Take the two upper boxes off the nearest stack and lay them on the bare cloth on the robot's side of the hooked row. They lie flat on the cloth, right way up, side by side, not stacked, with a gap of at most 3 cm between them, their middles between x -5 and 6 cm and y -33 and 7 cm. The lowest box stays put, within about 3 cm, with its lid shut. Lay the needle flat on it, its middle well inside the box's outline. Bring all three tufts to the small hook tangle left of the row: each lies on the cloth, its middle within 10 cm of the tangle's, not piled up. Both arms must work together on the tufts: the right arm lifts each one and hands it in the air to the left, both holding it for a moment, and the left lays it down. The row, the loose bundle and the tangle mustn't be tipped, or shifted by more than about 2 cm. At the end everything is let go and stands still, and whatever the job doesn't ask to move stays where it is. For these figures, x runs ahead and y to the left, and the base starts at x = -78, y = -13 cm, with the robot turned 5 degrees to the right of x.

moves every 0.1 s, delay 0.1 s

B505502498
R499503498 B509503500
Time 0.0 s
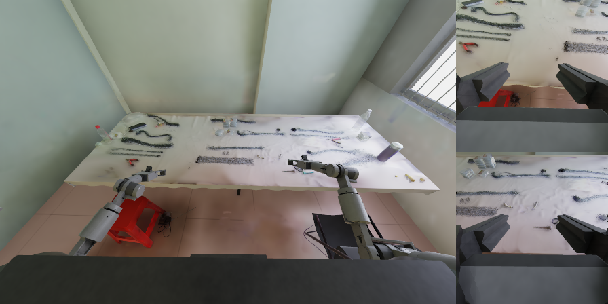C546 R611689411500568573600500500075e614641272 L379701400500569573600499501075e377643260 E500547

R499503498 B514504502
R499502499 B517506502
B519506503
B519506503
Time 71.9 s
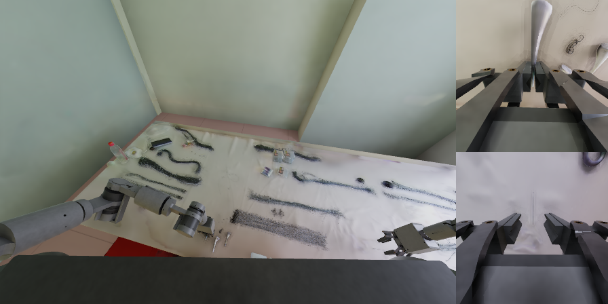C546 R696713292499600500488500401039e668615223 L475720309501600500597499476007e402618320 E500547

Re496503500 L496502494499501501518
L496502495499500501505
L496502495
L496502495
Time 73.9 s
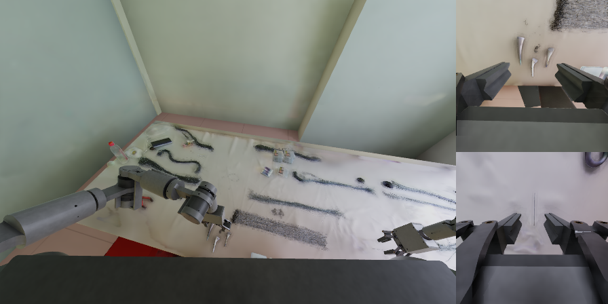C546 R697713292500600501489501401039e667616224 L488688308501600499597499476072e416607327 E500547

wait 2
R502507498
R504514497501499500500
R503514498
R501512499
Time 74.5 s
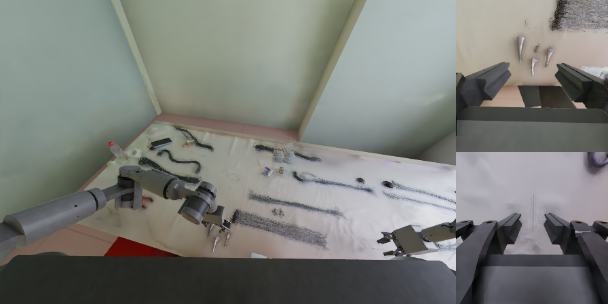C546 R698716291500600501490501401039e666616224 L487688308500600499597499476072e416607327 E500547

R500506500500500500474
R500501501500500500474
R500500501500500500483
hold
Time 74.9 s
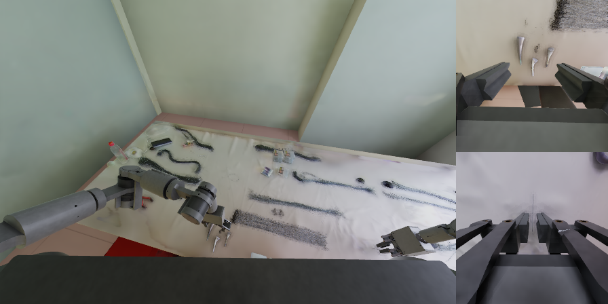C546 R698719291500600501490501401011e666617224 L487688308500600499597499476072e416607327 E500547

hold
hold
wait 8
R500501500
hold
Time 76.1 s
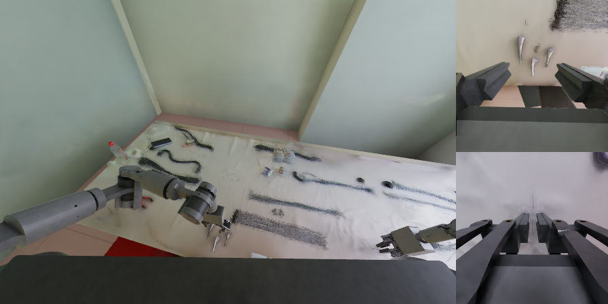C546 R698719291500600501490501401012e666618224 L487688308500600499597499476072e416607327 E500547

R500501500
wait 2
R500501500
hold
R500501499
R500501500
R500502500
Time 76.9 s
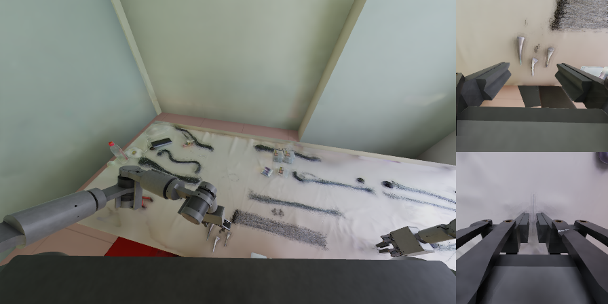C546 R698720291500600501490501401012e665618225 L487688308500600499597499476072e416607327 E500547

hold
hold
R500501500
R500502500
hold
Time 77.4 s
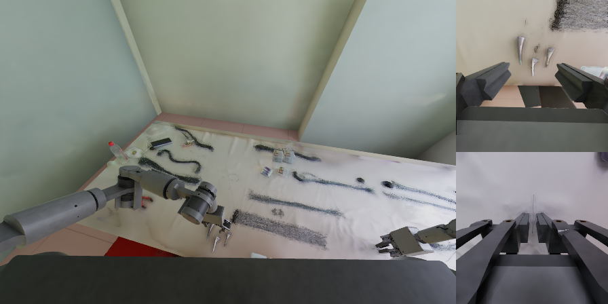C546 R698721291500600501490501401012e665618225 L487688308500600499597499476072e416607327 E500547

hold
R500501500
hold
R500501500
hold
